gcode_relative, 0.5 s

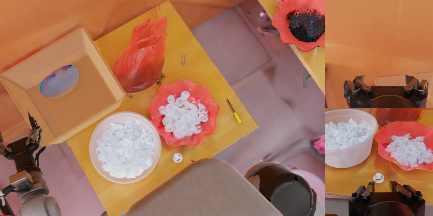R 163 -167 58, 71 6 -71, 9 -100 0, 32. L 539 187 287, 95 -19 -25, -19 -98 1, 88. Camera 96 -15 1394, 20 -14 -97, -57 -82 0

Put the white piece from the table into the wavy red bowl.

T1 G91 G1 X0.0 Y2.2 Z-3.1 A0.0 B0.0 C0.0 S32.1
